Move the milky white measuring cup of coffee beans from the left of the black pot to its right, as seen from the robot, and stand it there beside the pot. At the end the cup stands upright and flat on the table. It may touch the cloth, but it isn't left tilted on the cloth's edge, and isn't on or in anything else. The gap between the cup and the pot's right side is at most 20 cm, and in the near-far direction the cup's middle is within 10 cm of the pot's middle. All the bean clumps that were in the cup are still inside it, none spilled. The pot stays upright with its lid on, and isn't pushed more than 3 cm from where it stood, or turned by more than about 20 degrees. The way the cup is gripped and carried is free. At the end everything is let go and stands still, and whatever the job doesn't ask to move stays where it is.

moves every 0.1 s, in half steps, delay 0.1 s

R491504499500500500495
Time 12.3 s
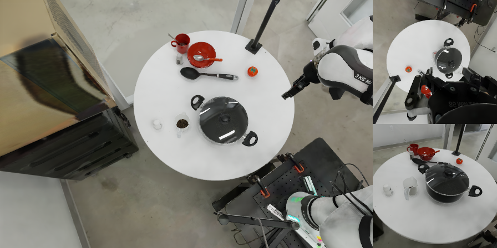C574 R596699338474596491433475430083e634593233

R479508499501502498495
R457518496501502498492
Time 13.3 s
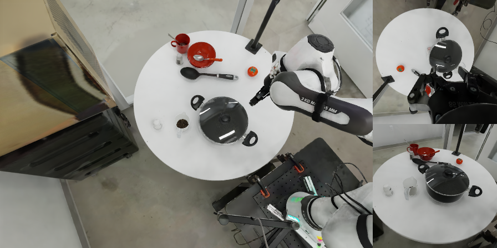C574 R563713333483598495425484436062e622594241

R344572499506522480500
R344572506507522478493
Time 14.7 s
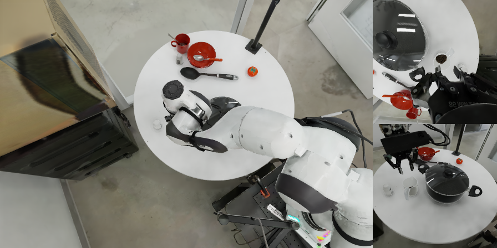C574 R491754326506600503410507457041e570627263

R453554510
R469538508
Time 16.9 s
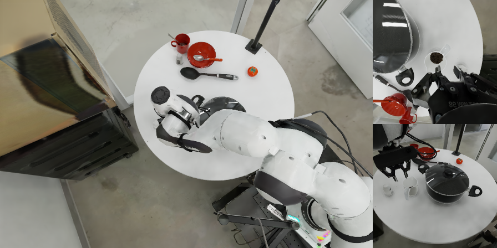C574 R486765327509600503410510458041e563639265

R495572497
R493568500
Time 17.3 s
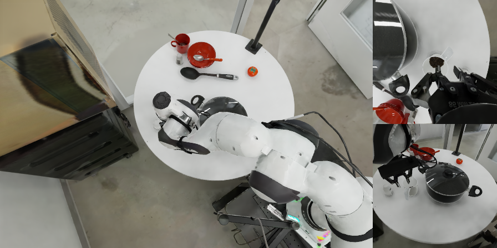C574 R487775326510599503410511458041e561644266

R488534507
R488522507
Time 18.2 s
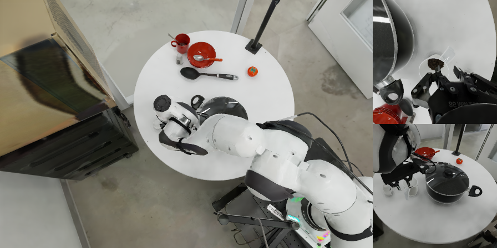C574 R486779326509599504410510458037e560647267

R497502501500500504462
R500502500499500502471
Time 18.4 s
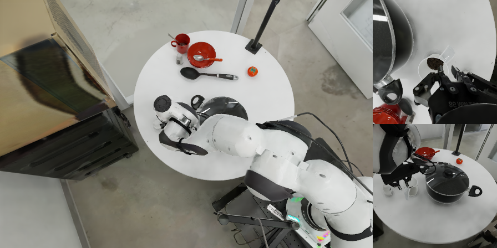C574 R485780327509600504410510458019e560648267

R501500498499500502480
R502500497497500501489
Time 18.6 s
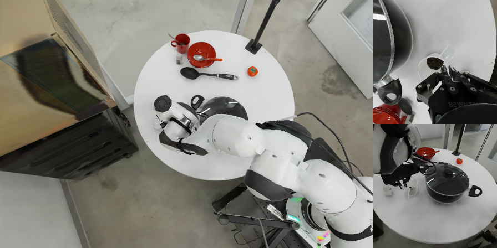C574 R485780327508600504410509458004e560648267

hold
hold
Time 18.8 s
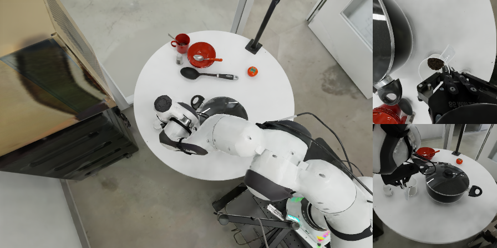C574 R485780327508600504410509458003e560648267

hold
R502500497
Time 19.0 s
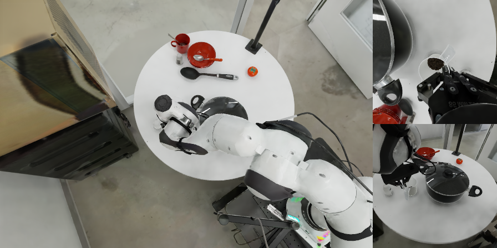C574 R485780327508600504410509458003e560648267

R502500497
R502500497
R502500497
R502492497
R502484497
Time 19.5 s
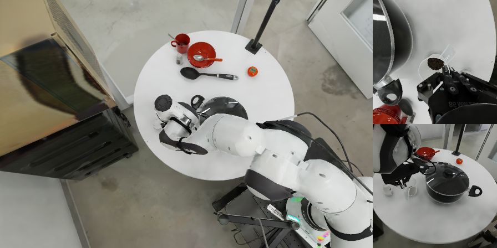C574 R485780327508600504410509458003e560648267

R502466497
R502446497
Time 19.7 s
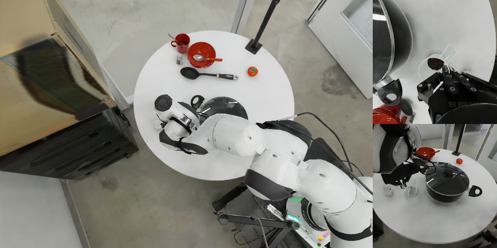C574 R485779327508600504410508458003e560647267

R503412495
R507382493
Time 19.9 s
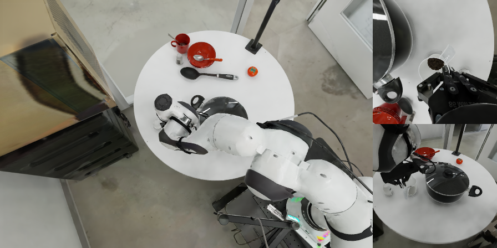C574 R484775328506600504410508458003e561645266

R513378491
R516386489
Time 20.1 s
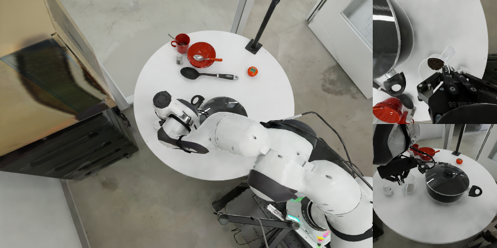C574 R483769328506600504410507458003e562642266

R519414489
R522440488
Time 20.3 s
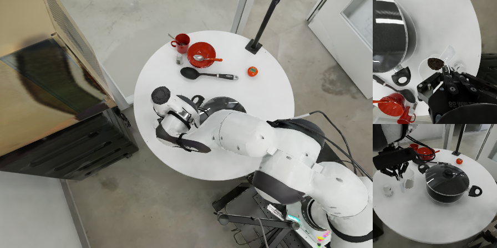C574 R483762328506600504410507458003e564638265

R521464490
R518478490
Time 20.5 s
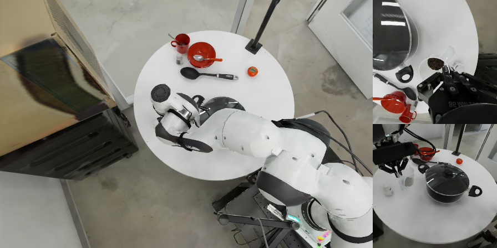C574 R483759328506600503410507458003e564636264

R517484492
R514484493
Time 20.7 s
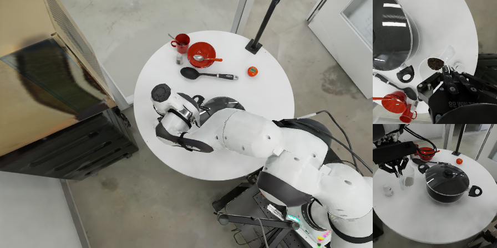C574 R484759327506600503410507458003e565636264

R513482494
R512480496
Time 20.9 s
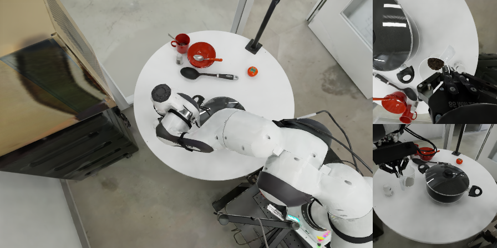C574 R484759327506600503410507458003e565635264

R510482495
R509486497
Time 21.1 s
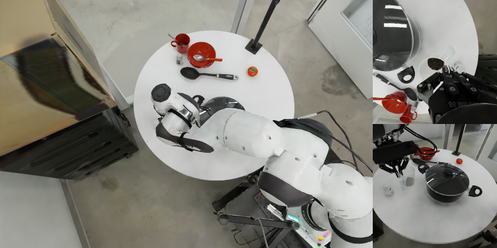C574 R485758327507600503410508458003e565634264

R507492500
R504498500
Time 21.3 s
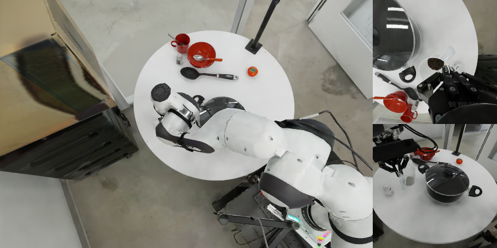C574 R485757326508600503410508458003e565634263

R502502504
R501504503
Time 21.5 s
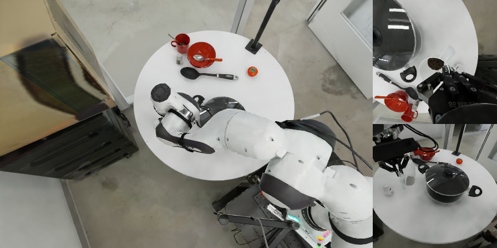C574 R485757326508600503410508458003e565633263

R500504504
R498502503
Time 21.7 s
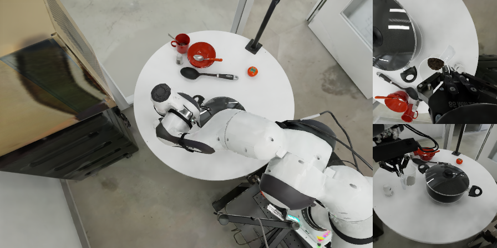C574 R486757326508600503410509457003e565633263

R498502503
R496502502
R496502502
R496502502
R496502502
R496502502
R496502502
R496502502
R496502502
R496502502
R496502502
R496490502
R498478503
R502454504
